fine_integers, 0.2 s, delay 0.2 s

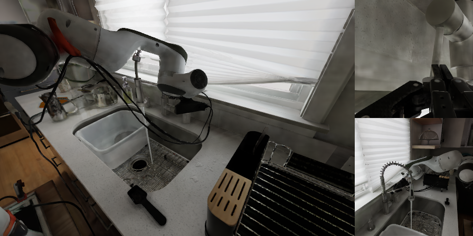R 787 15 140, 47 70 -54, -83 56 1, 0. Camera 206 -496 479, 64 56 -52, 65 -76 -2
78712,1453,14036,-10260,19493,5711,32

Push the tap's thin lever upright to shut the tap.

78783,3007,13657,-10081,19706,5431,12
